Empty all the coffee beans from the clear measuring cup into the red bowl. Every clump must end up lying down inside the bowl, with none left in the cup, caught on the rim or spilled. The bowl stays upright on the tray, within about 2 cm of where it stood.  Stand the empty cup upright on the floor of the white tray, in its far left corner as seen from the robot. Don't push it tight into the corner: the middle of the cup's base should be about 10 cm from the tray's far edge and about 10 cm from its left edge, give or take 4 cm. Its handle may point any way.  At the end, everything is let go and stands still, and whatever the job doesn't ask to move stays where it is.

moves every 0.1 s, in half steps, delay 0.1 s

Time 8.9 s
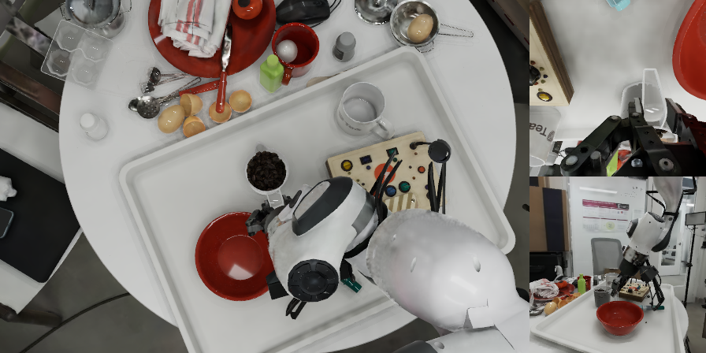C579 R505809296487588545404500472026e552660230

R500476498
R500452498500502500490
R493412491500510500490
R486374486500514500490
R467360465500526500490
R453360447498536500490
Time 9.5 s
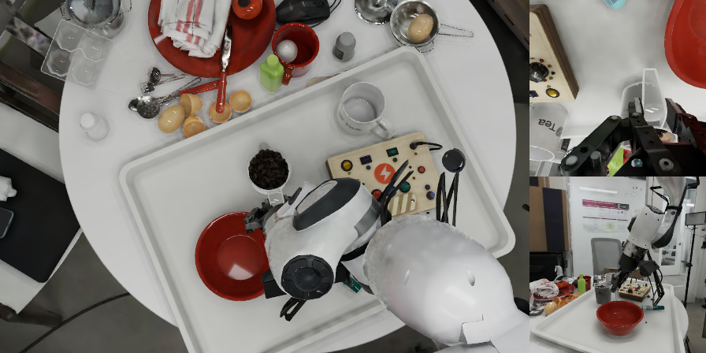C579 R504800295491590543402500482026e548653224

R444386425496542499490
R448414414494544497490
R472444429495532495490
R474460430493532495490
R469466431490534499490
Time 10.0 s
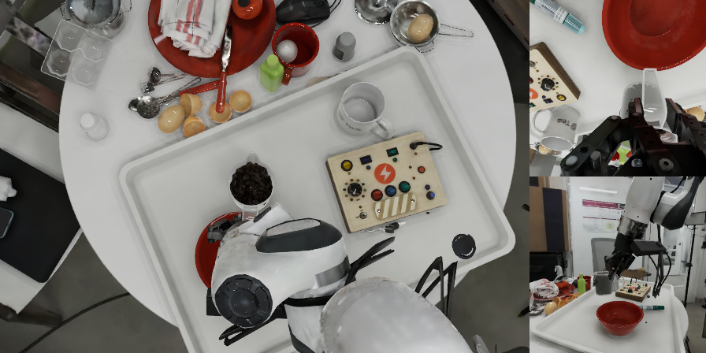C579 R493786283502592539400499508026e541640210

R472472443492528499490
R462472438490528501490
R457472433488530500490
R461472444490526501490
R456472439488526502490
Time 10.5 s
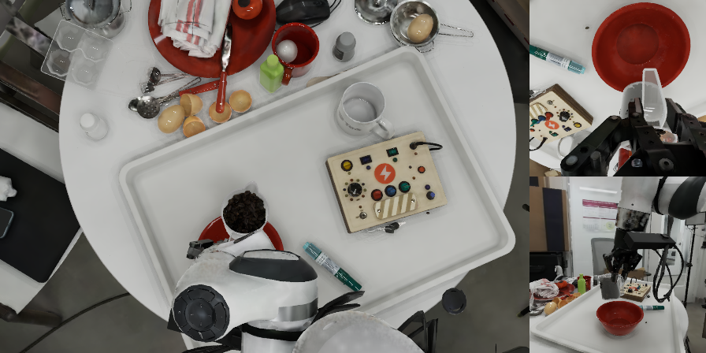C579 R486785271508595529405499530026e539637205

R455474433483528504490
R462476442485524504490
R458476438483522508490
R461476436481522509490
R467476445482518510490
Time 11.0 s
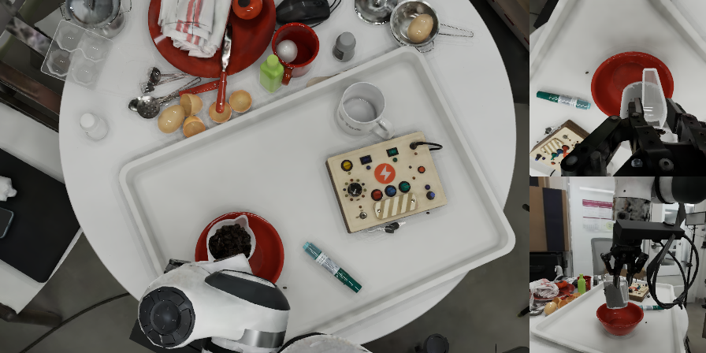C579 R477784258508599515412500547026e537636203

R473474450482516510490
R478476456482512512490
R481476461482510512490
R484476468484508510490
R489476478491504507490
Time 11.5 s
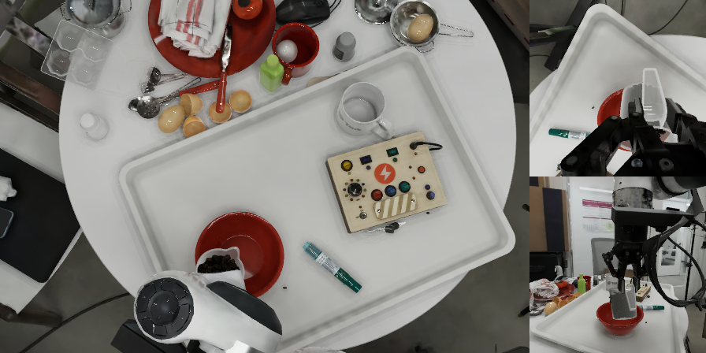C579 R473784249501600501417501555026e538635202

R488476482491504507490
R490476482491502507490
R490476482489502509490
R490476484489502509490
R490476484489502509490
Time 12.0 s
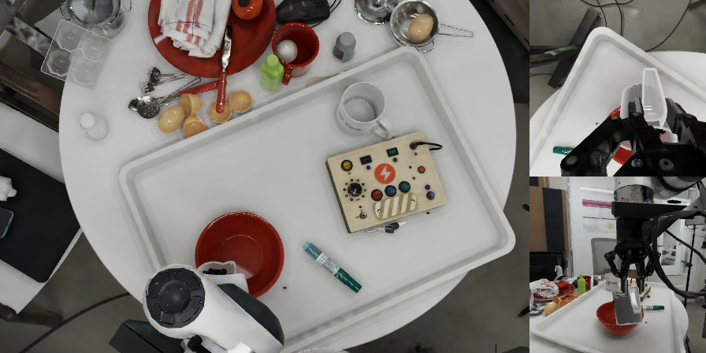C579 R471783245496600493419501558026e540635202

R488476484491500509490
R489478490493500507490
R493480495
R494482499
R494482501
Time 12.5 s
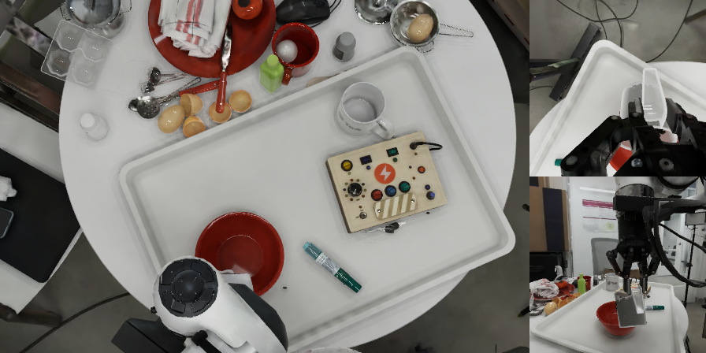C579 R471782243492599488420501560026e542635203

R492482501
R492482501
R494484503
R497486506
R499490506
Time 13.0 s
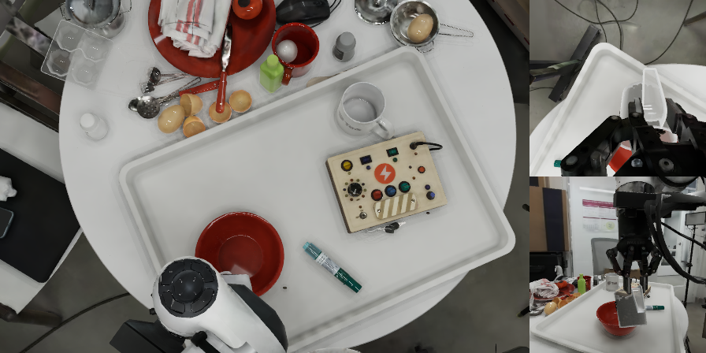C579 R470781243491599488419500559026e543635203

R499492506
R497496504
R498498502
hold
hold
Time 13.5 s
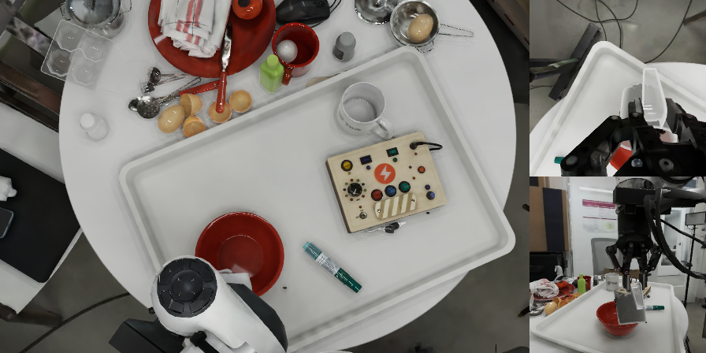C579 R470780243492599488419500559026e544634202

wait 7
R500502502491500507490
R499500504482500512490
R505502511471500520490
R507508519464500527490
R507514525459500533490
R504518527455500534490
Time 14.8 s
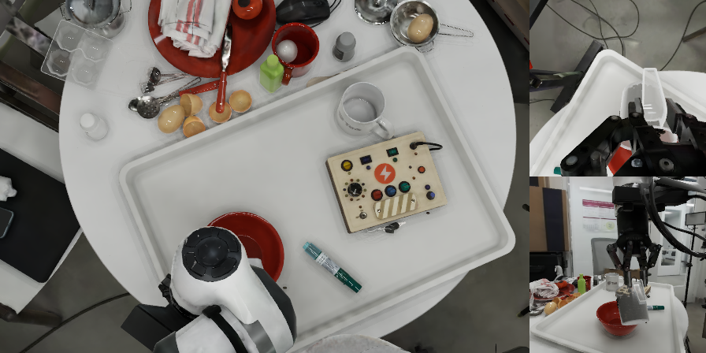C579 R473779244483595473419502558026e550637207

R502516529455502536490
R498514530454502538490
R498514532454502538490
R499512534452502538490
R501512536453504536490
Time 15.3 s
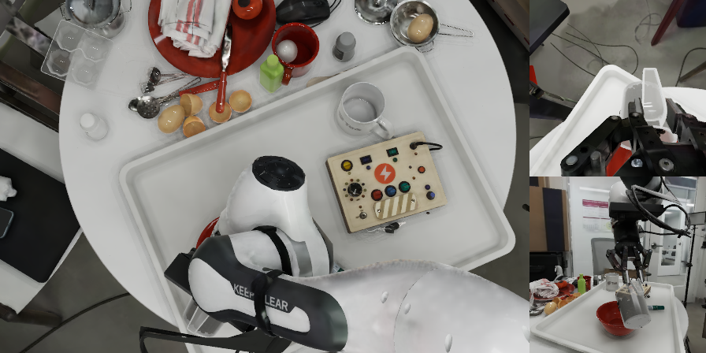C579 R477779249466579449418502557026e562648220

R504514541455504536490
R508520542457504532490
R511522540457504530490
R511522538460504527490
R511522536462504525490
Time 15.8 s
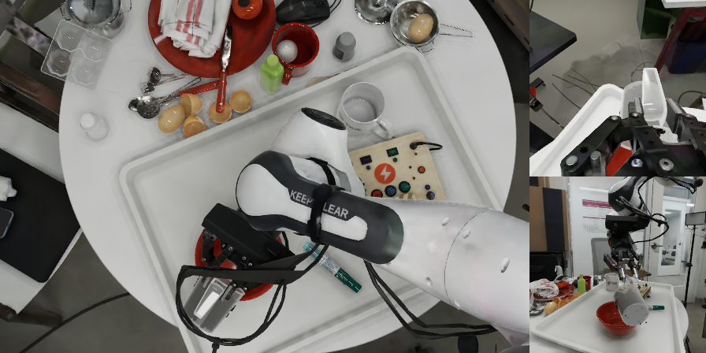C579 R479778254453557433418500557026e571663230

R511524534464502523490
R514524532465502521490
R514526532465502519490
R516530532465502519490
R509532523474502512490
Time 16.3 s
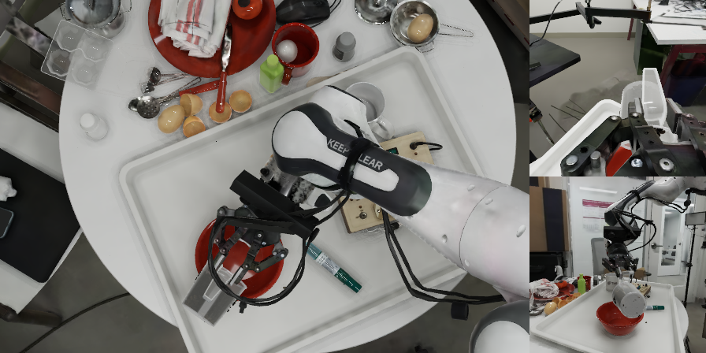C579 R483777261445532423418499557026e576680237

R507536521476502511490
R506534517479502509490
R508532515479500507490
R507534511484500502490
R505538511484500502490
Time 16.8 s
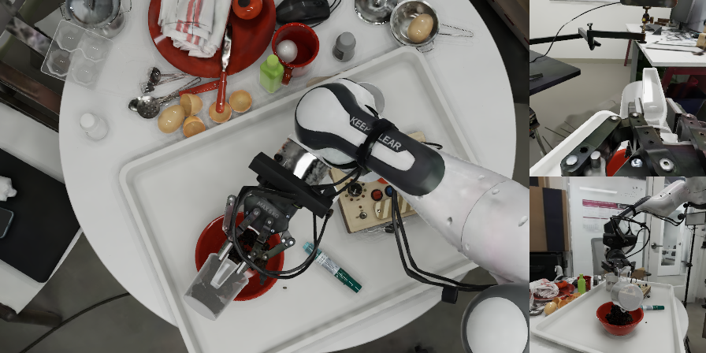C579 R485777264442517420419497558026e577693240

R505540509482500501490
R507542511481498503490
R507544509482498499490
R501546504486500496490
R498544500491500493490
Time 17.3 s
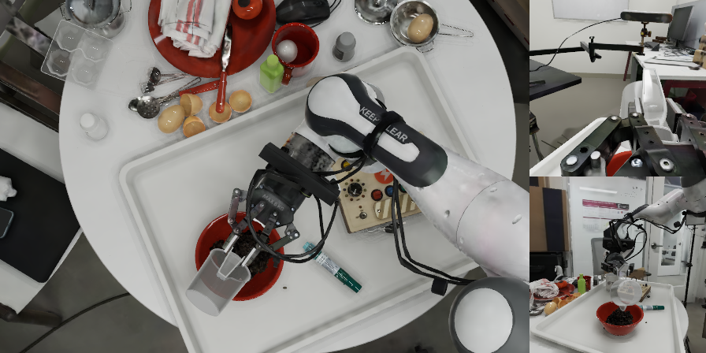C579 R487777267441507419419496558026e576700241

R499540496493500491490
R499536494493498489490
R499536492495498489490
R499532492495498489490
R499524494495500491490
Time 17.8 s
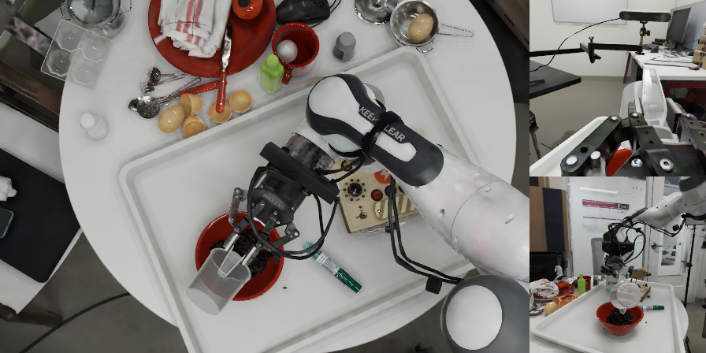C579 R486781267442506419419498558026e574704241

R500514498
R502506500
hold
hold
hold
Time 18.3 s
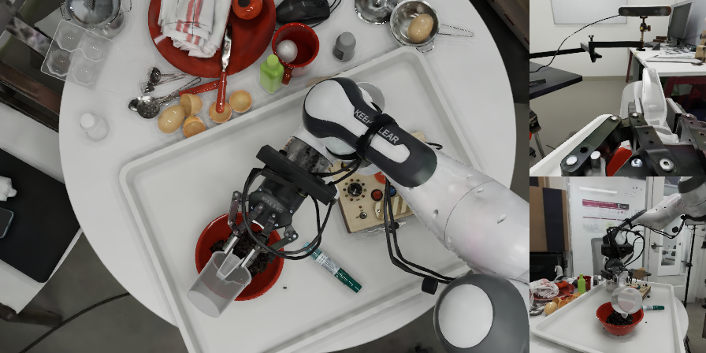C579 R486783266442506419419502558026e573704242

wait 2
R498494498509500495490
R494488497518500490490
R488480496527498482490
R487470490536496477490
R488466484543494470490
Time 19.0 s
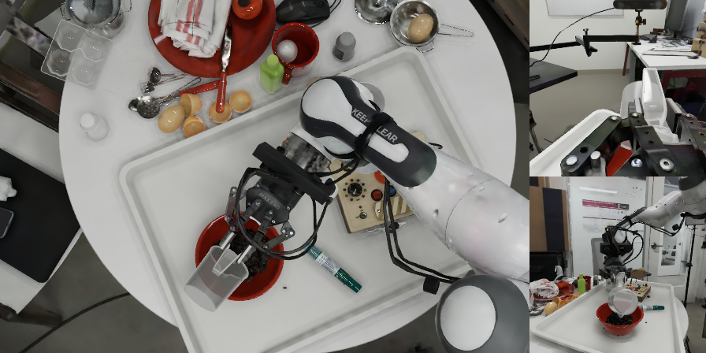C579 R484782269441516421420501560026e573698241

R491466481545494466490
R491470477548494462490
R493474475548494462490
R491480477548494460490
R491484479548494460490
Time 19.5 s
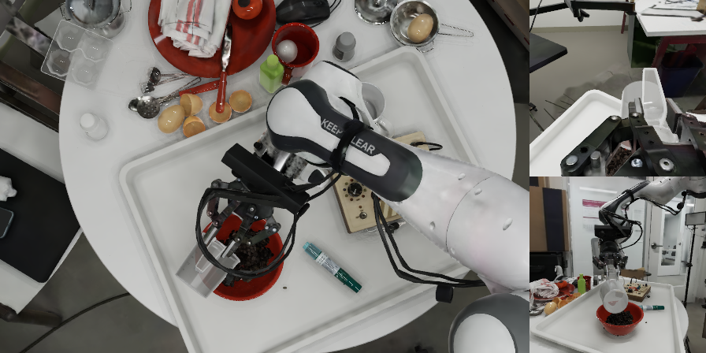C579 R478777271447546429420499560026e570677237

R488488482548494460490
R488490484550494461490
R488492488550494461490
R487494492550494463490
R486498496550494463490
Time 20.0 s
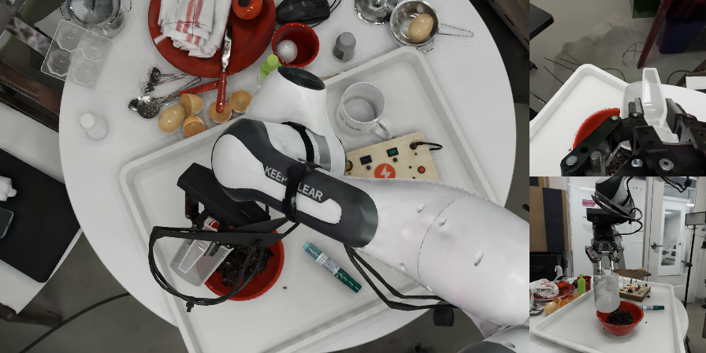C579 R472775272460574446419500559026e561660230

R488500500550494463490
R490506503548496462490
R489508507550496463490
R488512510550496463490
R488512512549494465490
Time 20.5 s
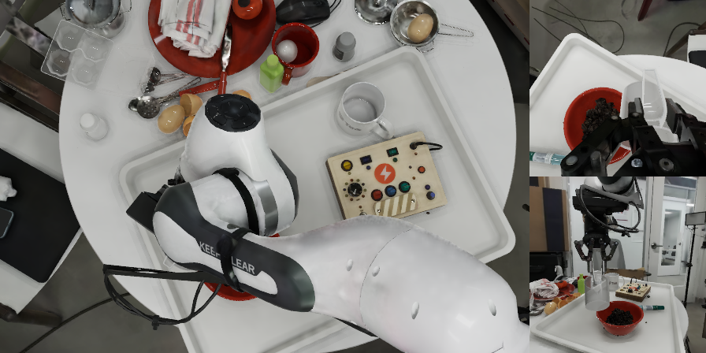C579 R465776275478593469419500559026e549651223

R486516514549494465490
R484518516549496467490
R483524518547496466490
R481530518547496468490
R481538522547494470490
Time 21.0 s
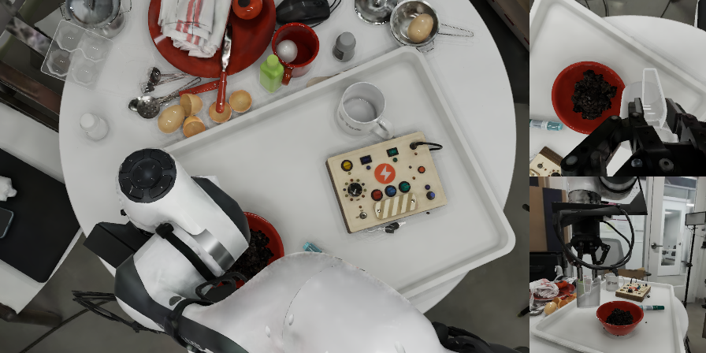C579 R460781279500600497418501558026e535648217

R476544527547494470490
R471556530547494470490
R465572533544494472490
R465588531538494475490
R470594530531494480490
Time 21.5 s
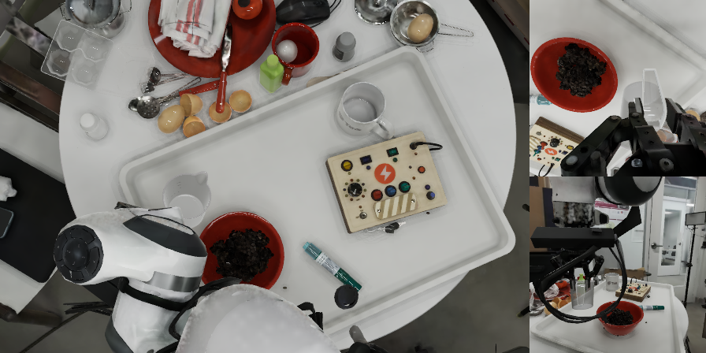C579 R457789283518595526418500557026e520652213

R476590529525494483490
R484566524516494488490
R487556518511494491490
R492546515507494493490
R492542511507494493490
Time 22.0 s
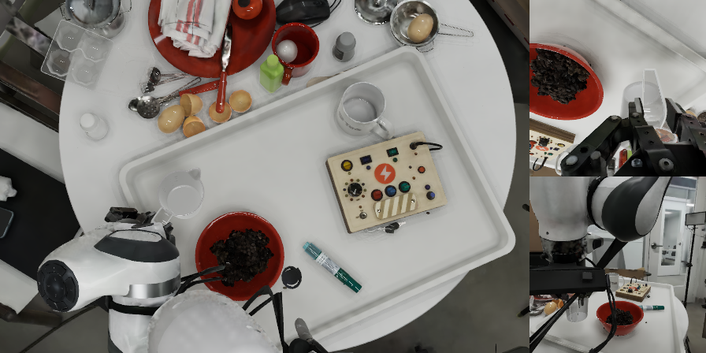C579 R454800286524590536418499557026e510661214

R493540505505494495490
R494540503503494494490
R494536501503494494490
R496534501503494494490
R496534499503494496490
